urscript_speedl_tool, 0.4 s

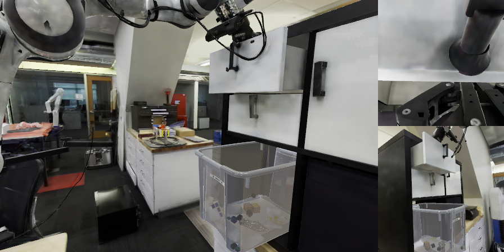R 236 -154 705, 58 73 36, -53 -1 85, 2. Camera 542, 0 15 99, 100 -2 0

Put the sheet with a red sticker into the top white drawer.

speedl(in_tool([-0.002, 0.002, 0.011, -0.02, -0.01, 0.06]), a=5)
rq_move(255)
